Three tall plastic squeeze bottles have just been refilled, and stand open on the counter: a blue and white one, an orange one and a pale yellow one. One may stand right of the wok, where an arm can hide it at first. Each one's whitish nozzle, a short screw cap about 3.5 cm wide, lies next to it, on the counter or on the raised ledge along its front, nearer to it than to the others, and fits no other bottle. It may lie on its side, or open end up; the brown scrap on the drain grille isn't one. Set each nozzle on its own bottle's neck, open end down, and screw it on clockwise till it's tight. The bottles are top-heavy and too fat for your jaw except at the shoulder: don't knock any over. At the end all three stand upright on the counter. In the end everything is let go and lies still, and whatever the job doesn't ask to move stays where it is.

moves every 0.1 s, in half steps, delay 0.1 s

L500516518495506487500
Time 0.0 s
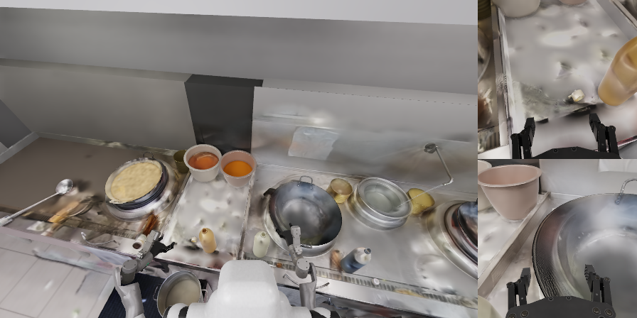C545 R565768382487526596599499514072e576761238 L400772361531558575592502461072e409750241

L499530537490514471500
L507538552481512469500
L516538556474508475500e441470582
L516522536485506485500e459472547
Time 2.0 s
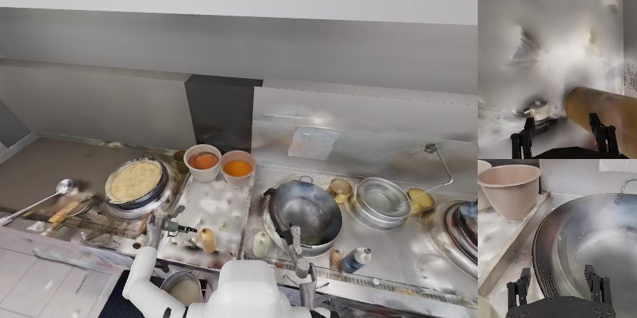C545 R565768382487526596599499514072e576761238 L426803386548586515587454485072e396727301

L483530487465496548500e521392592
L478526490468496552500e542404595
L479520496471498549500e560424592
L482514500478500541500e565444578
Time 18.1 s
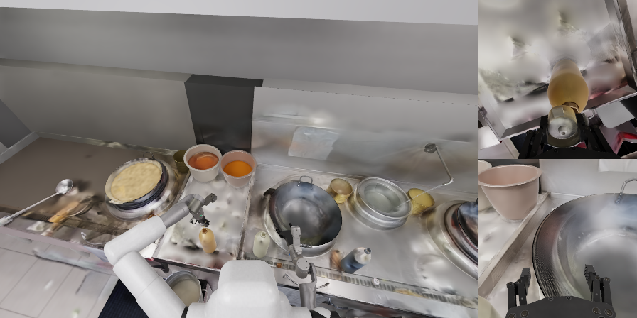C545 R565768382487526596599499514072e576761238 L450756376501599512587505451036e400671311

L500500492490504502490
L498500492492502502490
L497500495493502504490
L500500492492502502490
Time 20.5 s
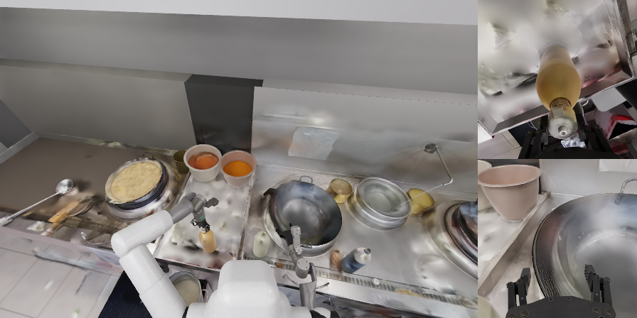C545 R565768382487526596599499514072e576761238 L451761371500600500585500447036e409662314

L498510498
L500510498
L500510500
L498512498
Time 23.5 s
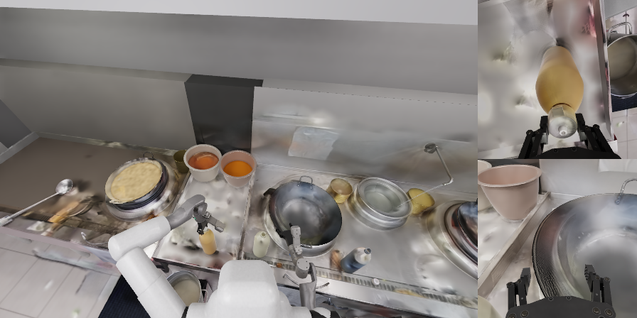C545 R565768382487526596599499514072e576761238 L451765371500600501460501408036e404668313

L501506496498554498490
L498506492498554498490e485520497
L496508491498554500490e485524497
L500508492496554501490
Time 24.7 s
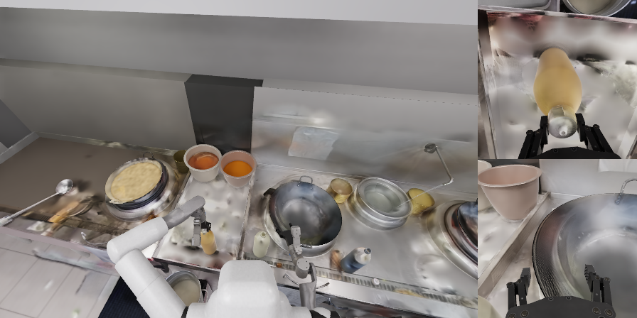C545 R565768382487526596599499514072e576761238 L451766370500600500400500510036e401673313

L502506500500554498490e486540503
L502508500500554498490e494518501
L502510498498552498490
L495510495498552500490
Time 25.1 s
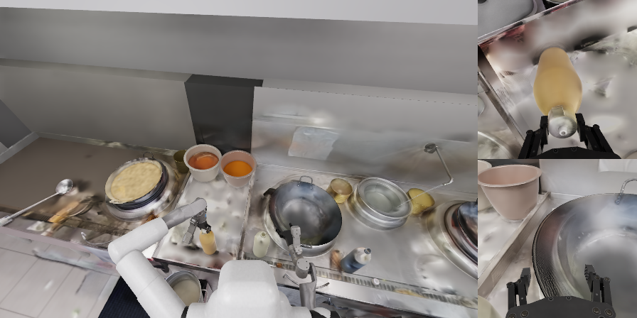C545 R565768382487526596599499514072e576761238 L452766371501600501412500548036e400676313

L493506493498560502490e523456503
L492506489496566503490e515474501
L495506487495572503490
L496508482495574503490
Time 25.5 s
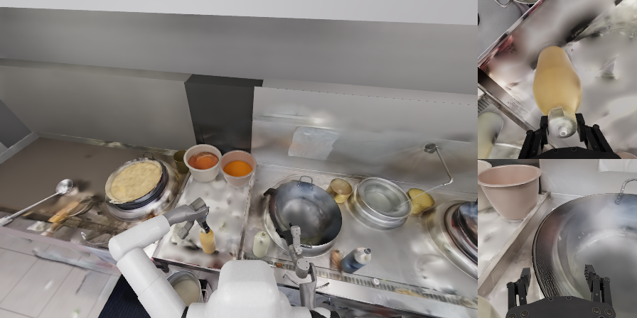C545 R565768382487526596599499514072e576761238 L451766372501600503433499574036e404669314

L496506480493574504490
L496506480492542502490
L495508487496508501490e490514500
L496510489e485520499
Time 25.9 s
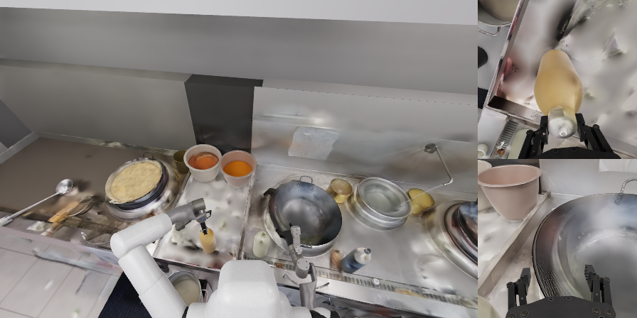C545 R565768382487526596599499514072e576761238 L451766372500600501466499594036e408663314

L503510487
L500500500500500500490
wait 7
L499502496498512500490
L498506492494524499490
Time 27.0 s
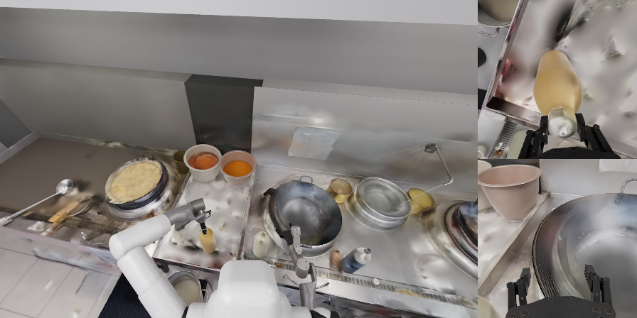C545 R565768382487526596599499514072e576761238 L451766372500600502469498595036e406665314

L496510493496526501490
L494512493498526500490e484524499
L496512489498528500490e477530499
L504514491497526496490
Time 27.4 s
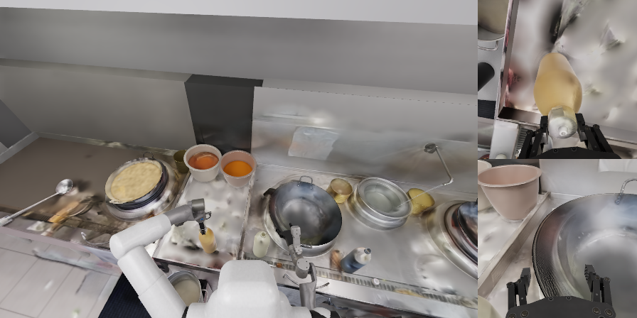C545 R565768382487526596599499514072e576761238 L450766372500600501487499599036e406666314

L502514491495526497490
L496514491494526501490
L492514491495526503490
L492514491495526503490
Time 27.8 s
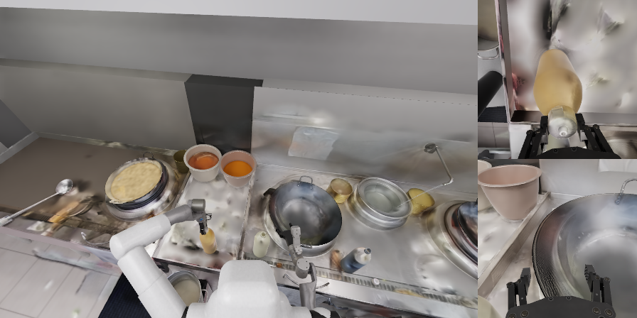C545 R565768382487526596599499514072e576761238 L452767372502600500507500600036e406667314

L490514490495524505490
L492516489495524505490
L492514489495514503490
L492516489
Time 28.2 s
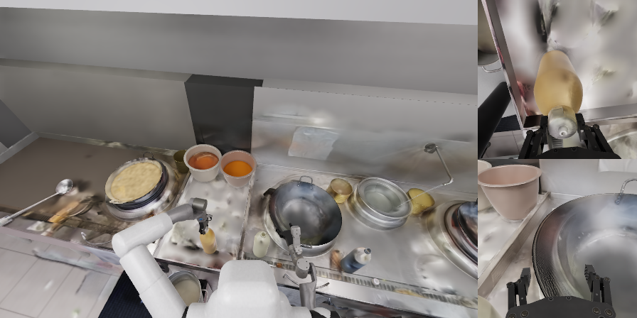C545 R565768382487526596599499514072e576761238 L452767372500600499524501597036e407666315

L492516489
L492516489
L500500500500500500490
hold
L500500498
L500500498
L498498498
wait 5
L499500496502512500490
L499502494502524502490
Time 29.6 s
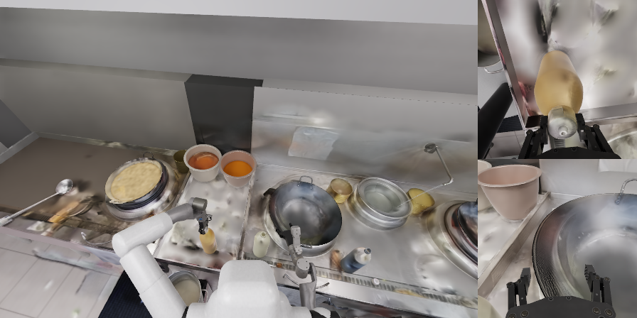C545 R565768382487526596599499514072e576761238 L452766371500600499529501596036e408666315

L497506496500526502490
L498510498498526500490
L496512499496526501490
L496514499495526503490e523490514
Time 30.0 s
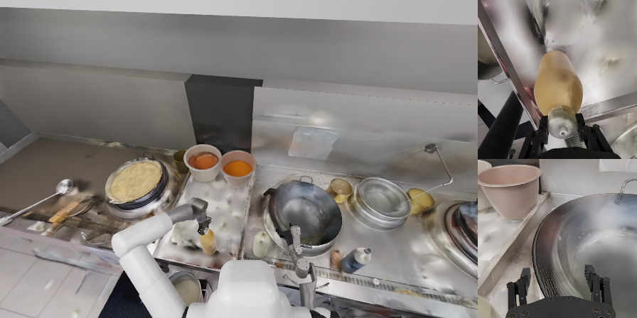C545 R565768382487526596599499514072e576761238 L452767371500600499545501589036e408665315

L495516497495526505490e527486513
L494516491496528503490e524480507
L494514493498518502490
L491512488
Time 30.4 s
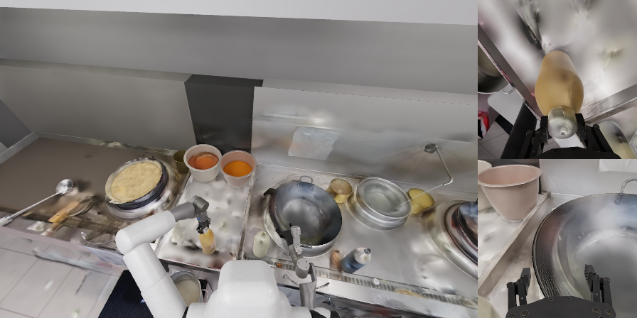C545 R565768382487526596599499514072e576761238 L451767372498600498560503580036e411662316

L493510485
L493512485
L500500500500500500490
hold
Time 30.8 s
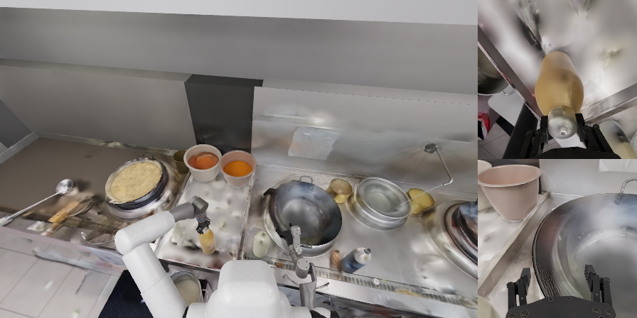C545 R565768382487526596599499514072e576761238 L451767371498600499561502580036e411662316

L500500498
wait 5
L500502500500500500537
L500502500500500500537
L500500500500500500531
L503498504502500500512
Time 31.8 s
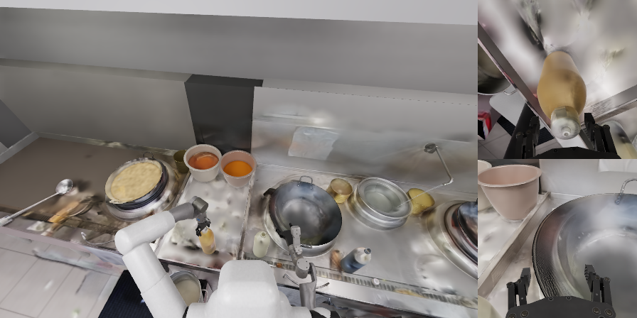C545 R565768382487526596599499514072e576761238 L450767371497600498560503580065e412661316

L503498504
L503498504
L501498504
hold
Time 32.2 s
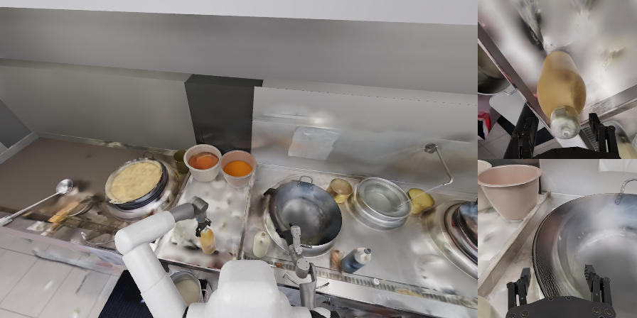C545 R565768382487526596599499514072e576761238 L450767371498600498560503580072e411661316

L500498502502500498500
L500496502503500495500
L500498500504456497500
L500500498502410500500
L498500498500398500500
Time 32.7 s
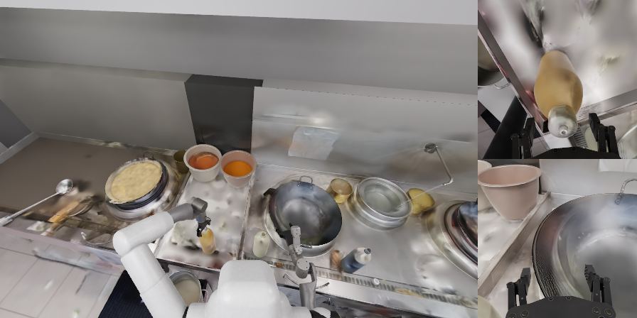C545 R565768382487526596599499514072e576761238 L451766371499600500540501592072e410662315

L500498500500398500500e467538497
L500500500502398500500e456558497
L507502496501398496500
L505502497499398496500
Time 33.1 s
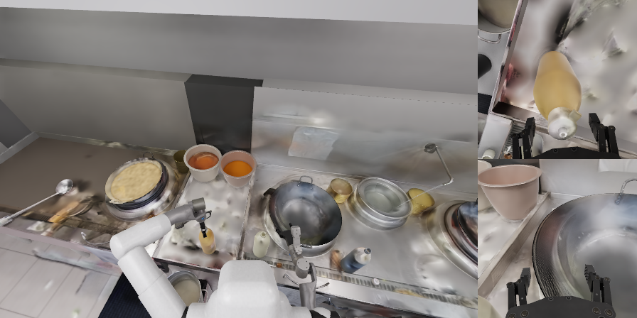C545 R565768382487526596599499514072e576761238 L450766371499600500463500593072e405668314

L504502499500398498500
L491500504501380504500e545428499
L479498498497356507500e556412496
L471498496494330509500e546428495
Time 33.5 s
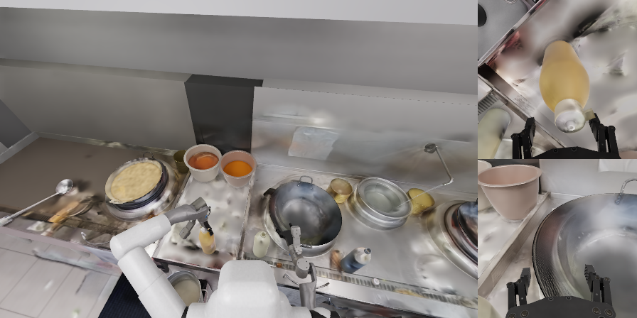C545 R565768382487526596599499514072e576761238 L456767372506600501425504566072e405668314

L458496492490306512500e533444493
L447498482482286514500e519462492
L440500467476270513500e504482491
L435504454469262510500e491502494
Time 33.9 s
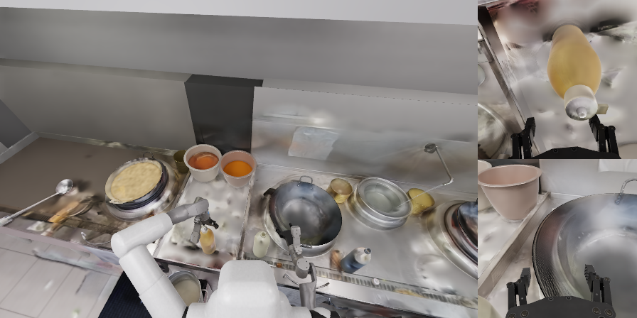C545 R565768382487526596599499514072e576761238 L459766379510599511401508512072e408663314

L438506439464262505500
L451506431466320503460
L464508436470386504460e481522498
L483506457482450504460e479526498
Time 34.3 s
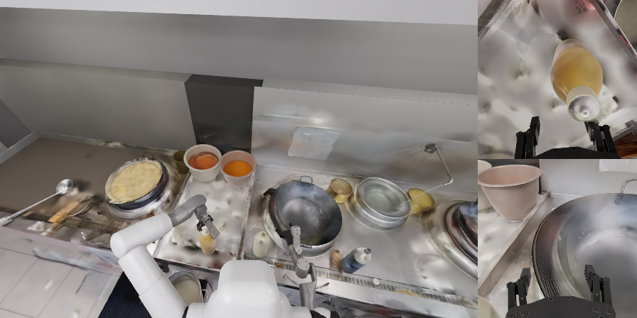C545 R565768382487526596599499514072e576761238 L452766375501600505430504429050e408663314

L503504485495490497460
L503502495500500498472
L502500498500500498489
hold
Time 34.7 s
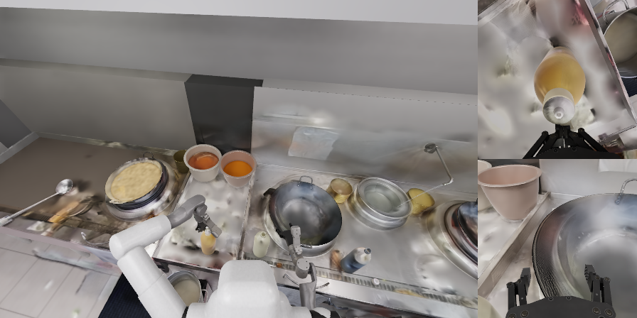C545 R565768382487526596599499514072e576761238 L451766372500600501439501421000e406666314

hold
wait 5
L496500501
L492500502
L486500503
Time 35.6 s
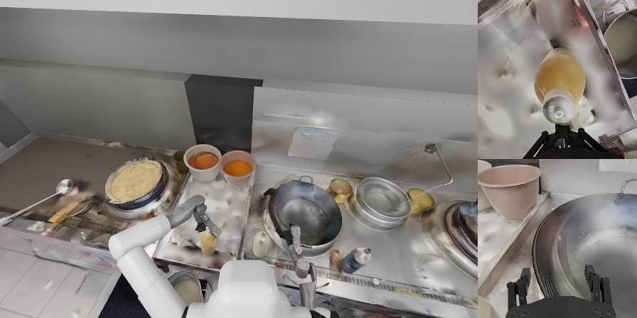C545 R565768382487526596599499514072e576761238 L451766372501600500439501421000e405666313

L483500506e481526496
L479500506e479530496
L487500507
L487500507
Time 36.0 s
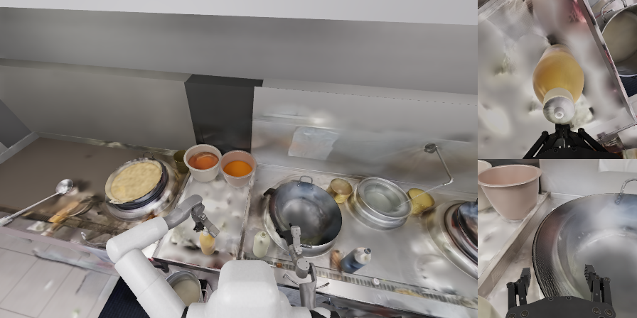C545 R565768382487526596599499514072e576761238 L448766372501600500439501421000e402670312

L485500507
L485500505
L484500503
L484500503e491514498
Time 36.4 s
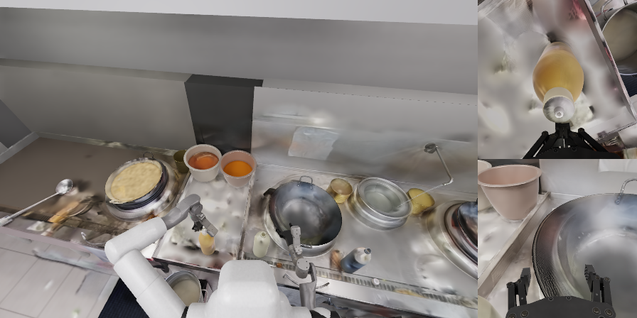C545 R565768382487526596599499514072e576761238 L446766373501600500439501421000e401670311

L487500505e491514498
L491500508
L489500508
L491500506
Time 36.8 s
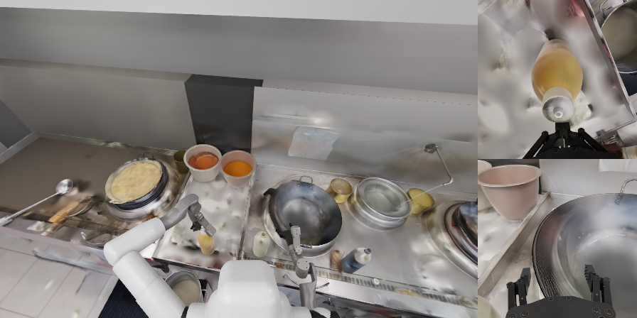C545 R565768382487526596599499514072e576761238 L444766373501600500439501421000e400672311

L491500506
L489500508
L486500511
L486500509
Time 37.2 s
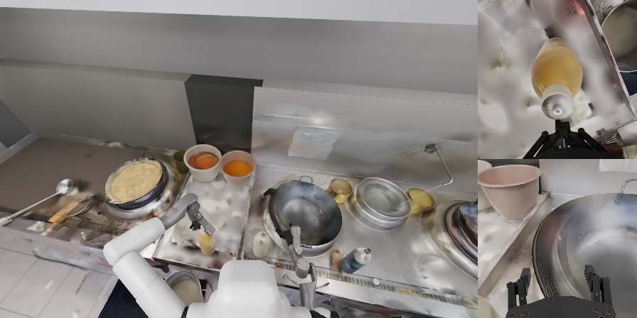C545 R565768382487526596599499514072e576761238 L442766374501600500439501421000e400672311

L489500506
L493502504
L495502503
L495502503
L495500503
L495500503
L496500503
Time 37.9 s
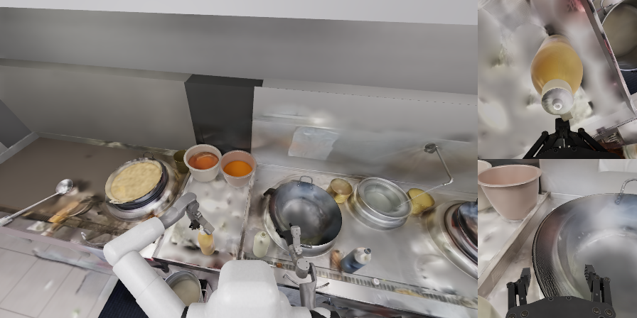C545 R565768382487526596599499514072e576761238 L442766375501600500439501421000e400672311

hold
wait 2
L500500500500500502540
L500500500500500500540
L500500498500500500540
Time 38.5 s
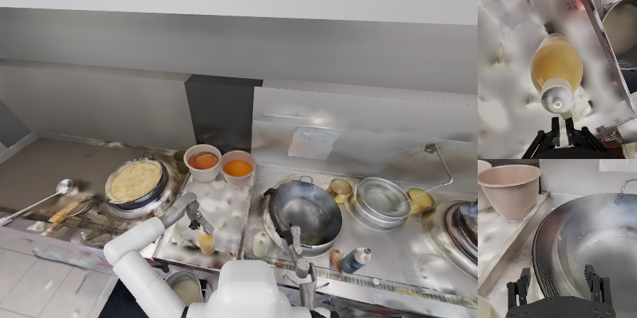C545 R565768382487526596599499514072e576761238 L441766375501600500439501421019e400672311

L500500498500500500529
L500500500500500500516
L500500500500500500507
hold
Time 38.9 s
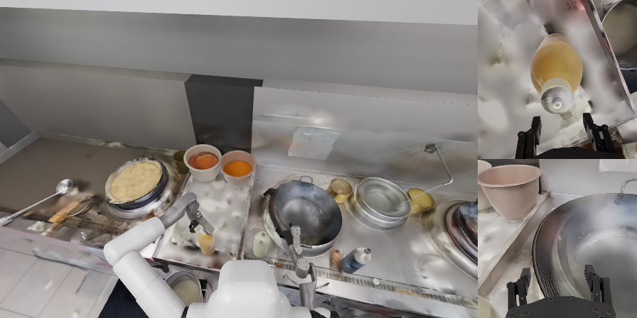C545 R565768382487526596599499514072e576761238 L441766375501600500439501421057e400672311

hold
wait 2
L509500494500496500500
L516500489500490500500
L522500487500490500500
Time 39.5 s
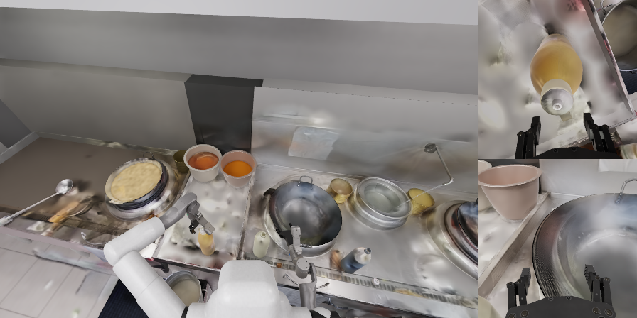C545 R565768382487526596599499514072e576761238 L442767374500600500442500419058e400672311

L524498489500492500500
L519496494
L518496496500496500500
L517498494500494500500
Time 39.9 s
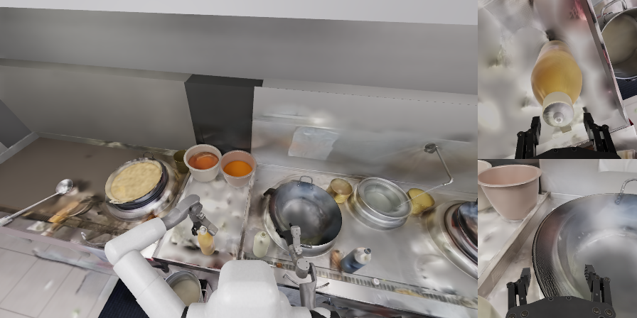C545 R565768382487526596599499514072e576761238 L445767372500600499447499415058e400672312

L517498494502494500500
L512498498
L512496498
L514496497500498498500
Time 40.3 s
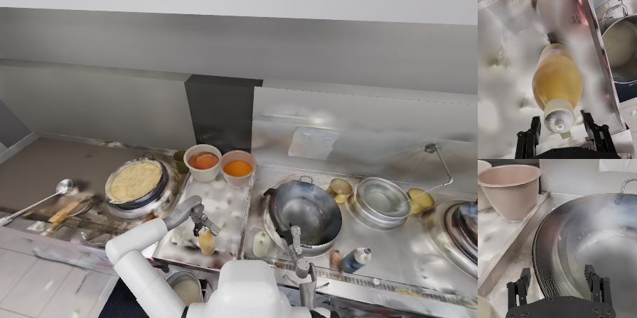C545 R565768382487526596599499514072e576761238 L447767371500600500450500414058e401671312

L516498497500496498500
L514498497502496500500
L511500496
L508498498500500500460
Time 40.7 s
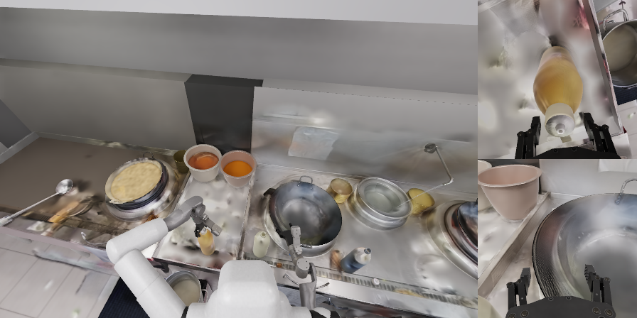C545 R565768382487526596599499514072e576761238 L448767370500600500452500412058e401671312

L507496503500498500460
L505496503500500500460
L503498504502500500465
L503498504502500500465
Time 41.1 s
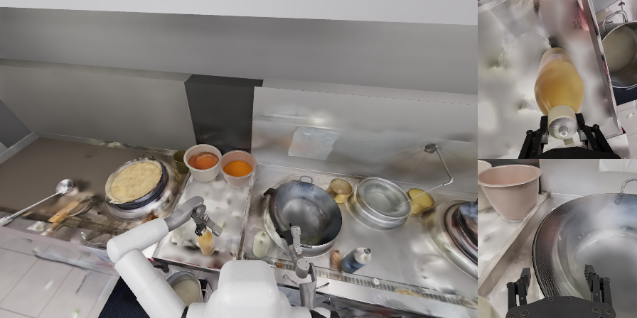C545 R565768382487526596599499514072e576761238 L449767370500600500453499412036e401671312

L504498501500500498465
L502498502
hold
hold
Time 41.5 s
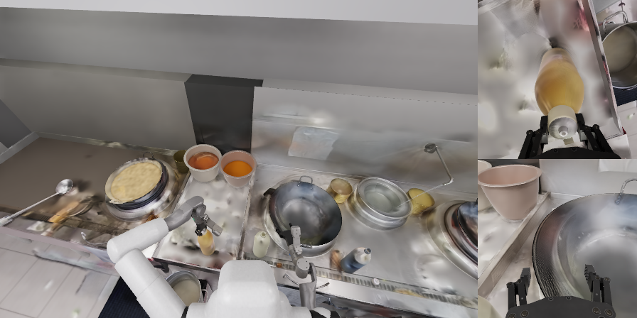C545 R565768382487526596599499514072e576761238 L449767370500600499452499412036e401671312

hold
L500498498
L499500496502502500490
L499504494502504500490
L498508492500506500490
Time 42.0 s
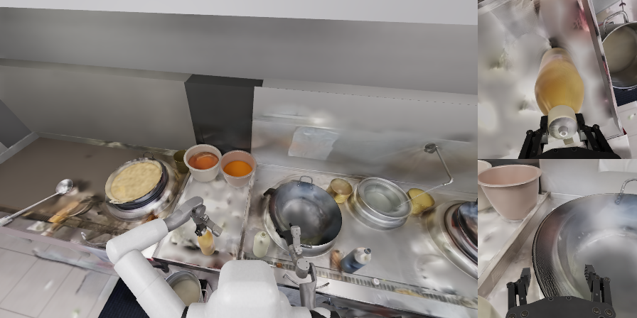C545 R565768382487526596599499514072e576761238 L449767369500600500452500412036e401671312

L496510493498508500490
L496512493496508503490
L496518493496508503490
L494524493495510503490
